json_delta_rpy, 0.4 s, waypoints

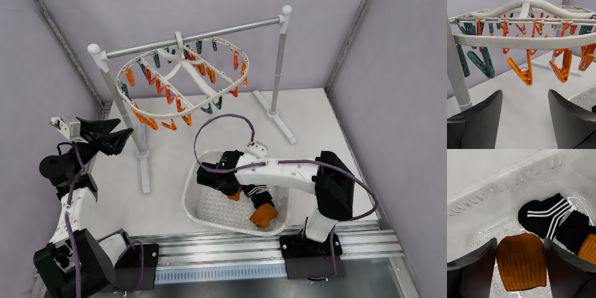R 222 -91 147, 68 -37 -63, -59 -79 -18, 52. L 298 269 342, 72 -65 25, -67 -74 3, 56. Camera -174 -26 881, 56 -1 -83, -5 -100 -3

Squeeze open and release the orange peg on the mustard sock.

{"right": {"position": {"x": -6.2, "y": 29.2, "z": 84.0}, "rotation": {"roll": -3.3, "pitch": -13.4, "yaw": 9.9}, "grip": 0.14}, "left": {"position": {"x": 2.0, "y": 1.0, "z": 0.0}, "rotation": {"roll": 0.6, "pitch": 0.4, "yaw": 0.3}}}
